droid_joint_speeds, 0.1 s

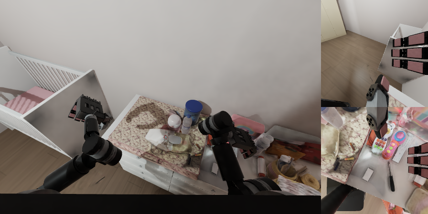R joints 128 -105 -96 -68 -76 106 77, 514 -421 122, 76 -32 -56, -64 -49 -59, 103, tips -34 88 163, 29 196 216, 25 222 191, 26 242 161. L joints 60 97 -34 -92 56 95 -20, 525 384 278, 40 -9 -91, -39 -92 -8, 61, tips -25 -98 158, -22 -160 172, -29 -182 148, -27 -201 120. Torso joints 26. Base. Camera 111 -2 862, 68 -1 -73, 0 -100 1

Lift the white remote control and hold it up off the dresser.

[0.22, 0.20, -0.25, 0.14, 0.45, 0.45, 0.19, 0.12, 0.000, 0.000, 0.000, 0.000, 0.000, 0.000, 0.000, 0.000, 0.000, 0.000, 0.000, 0.000, 0.00, 0.00, 0.00, 0.00, 0.00, 0.00, 0.00, 0.50, 0.000, 0.000, 0.000, 0.000, 0.000, 0.000, 0.000, 0.000, 0.000, 0.000, 0.000, 0.000, 0.000, 0.000, 0.000, 0.00]
